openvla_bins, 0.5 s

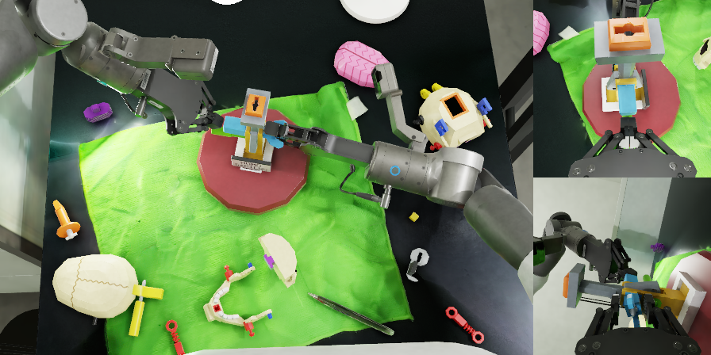R 10 -64 855, -96 -26 4, 2 9 100, 30. L -70 -77 861, 69 38 62, -24 92 -30, 0. Camera 891, 0 -31 -95

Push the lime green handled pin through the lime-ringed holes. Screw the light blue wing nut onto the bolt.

141 133 127 128 130 136 111 128 128 128 128 128 128 0
